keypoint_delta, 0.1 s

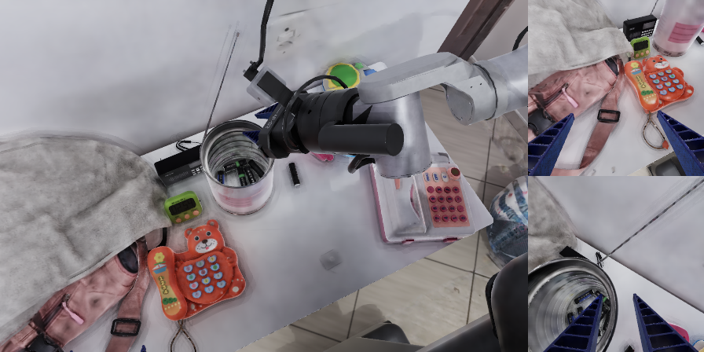R -19 589 332, -66 64 38, 50 0 87, 41. L -228 603 -40, -5 58 82, 100 -1 7, 103. Camera 746, 0 93 37, 100 0 0

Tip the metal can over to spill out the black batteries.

R500502499502500503497500495
